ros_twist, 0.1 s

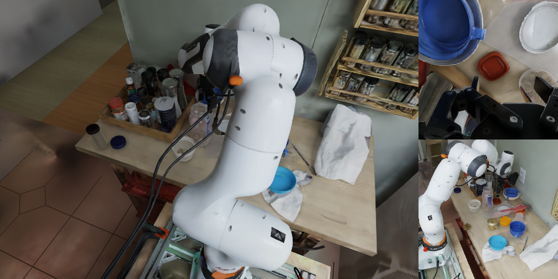R 552 273 98, -12 7 -99, -70 -71 4, 87. Camera -202 -32 854, 60 22 -77, 35 -94 0

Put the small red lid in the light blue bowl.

twist: {linear: {x: -0.004, y: 0.018, z: -0.025}, angular: {x: 0.05, y: 0.04, z: 0.11}}
gripper: {position: 0.087}
